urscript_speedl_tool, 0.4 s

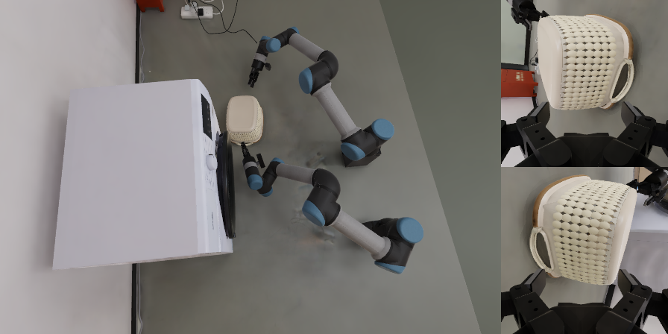R 1 1563 1020, -35 44 -83, -17 -90 -40, 85. L -32 1552 585, -20 47 86, 27 87 -41, 85. Camera 1712, 0 96 29, 100 0 0

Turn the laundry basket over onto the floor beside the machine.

halt
